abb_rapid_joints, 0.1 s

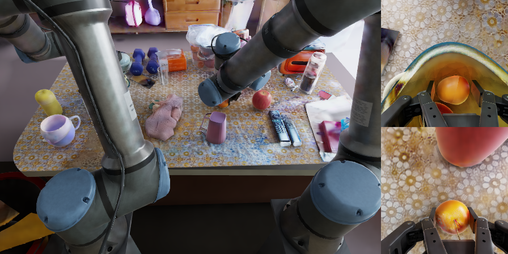R joints -51 -110 -125 -26 78 52, 514 -108 21, 25 -6 -97, -26 -97 0, 51. L joints -65 -115 -105 -60 78 130, 563 336 39, -7 -25 -96, -97 26 0, 61. Camera -219 33 657, 68 -1 -73, -2 -100 -1
T_ROB_R: MoveAbsJ [-51.4,-109.7,-125.0,-26.1,77.9,51.9], vmax, fine, tool0;
T_ROB_R: g_MoveTo 51.4;
T_ROB_L: MoveAbsJ [-65.2,-115.0,-104.9,-60.1,78.3,129.9], vmax, fine, tool0;
T_ROB_L: g_MoveTo 60.7;

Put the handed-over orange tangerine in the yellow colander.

T_ROB_R: MoveAbsJ [-51.3,-108.1,-124.8,-27.5,78.7,51.8], vmax, fine, tool0;
T_ROB_R: g_MoveTo 11.3;
T_ROB_L: MoveAbsJ [-65.2,-114.0,-104.3,-61.7,78.3,129.9], vmax, fine, tool0;
